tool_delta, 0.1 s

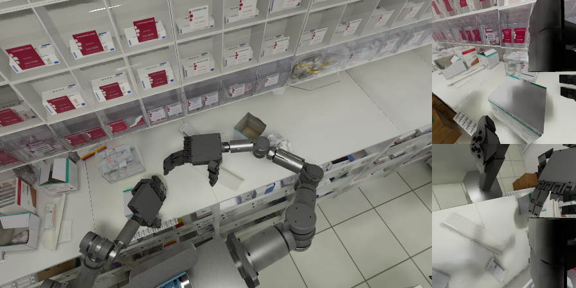R -71 1016 495, -2 99 -14, 75 -7 -65, 162, tips -101 2 163, -212 -170 119, -192 -197 120, -51 -80 42, -35 -101 40. L -345 1133 394, -79 60 14, -4 -27 96, 163, tips -105 8 160, -200 183 117, -177 207 118, -47 84 41, -29 104 40. Camera 1305, 0 85 53, 100 0 0

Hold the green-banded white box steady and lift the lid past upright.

R499500497500500500499t500500500i500500500m500500500r500500500l500500500 L505493504486495511499t500500500i500500500m500500500r500500500l500500500
